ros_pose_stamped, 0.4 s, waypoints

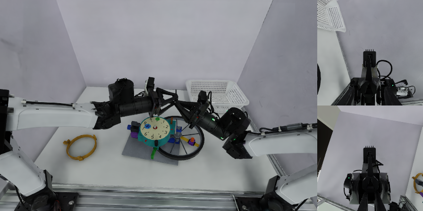R 242 -63 309, 46 85 26, 28 14 -95, 9. L 256 -41 317, 34 -94 -5, -27 -15 95, 35. Camera -174 11 666, 75 0 -66, 2 -100 2
right_pose: {position: {x: 0.2422, y: -0.0627, z: 0.3089}, orientation: {x: -0.601, y: 0.097, z: -0.265, w: 0.748}}
right_gripper: {position: 0.0090}
left_pose: {position: {x: 0.2558, y: -0.0414, z: 0.3174}, orientation: {x: 0.724, y: 0.013, z: 0.224, w: 0.652}}
left_gripper: {position: 0.0347}

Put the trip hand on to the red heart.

right_pose: {position: {x: 0.2422, y: -0.0627, z: 0.3089}, orientation: {x: -0.601, y: 0.096, z: -0.265, w: 0.748}}
right_gripper: {position: 0.0000}
left_pose: {position: {x: 0.2609, y: -0.0475, z: 0.3219}, orientation: {x: 0.721, y: 0.013, z: 0.231, w: 0.653}}
left_gripper: {position: 0.0352}
